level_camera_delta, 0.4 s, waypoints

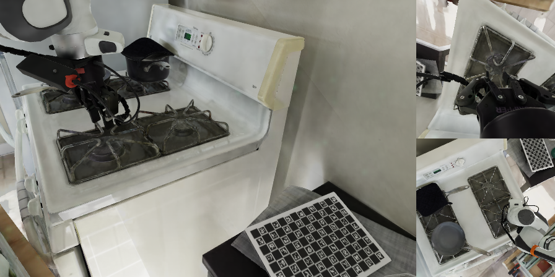R -244 319 573, 4 99 11, -84 -2 55, 45. Camera 410, 2 53 85, 100 -4 0

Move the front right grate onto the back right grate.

R509497496498499499501
